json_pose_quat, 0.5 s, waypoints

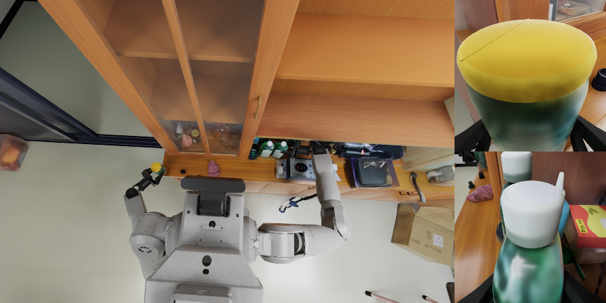R 514 -369 124, 15 94 -30, 99 -15 0, 48. L 343 424 22, 80 -54 -26, -57 -82 -1, 67. Camera 51 -44 1274, 34 2 -94, 6 -100 0
{"right": {"position": [0.514, -0.369, 0.124], "rotation": [0.387, -0.611, -0.523, -0.450], "gripper": 0.048}, "left": {"position": [0.343, 0.424, 0.022], "rotation": [0.178, 0.757, -0.237, 0.582], "gripper": 0.067}}

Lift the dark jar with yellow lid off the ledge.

{"right": {"position": [0.514, -0.372, 0.124], "rotation": [0.389, -0.611, -0.523, -0.449], "gripper": 0.070}, "left": {"gripper": 0.026}}
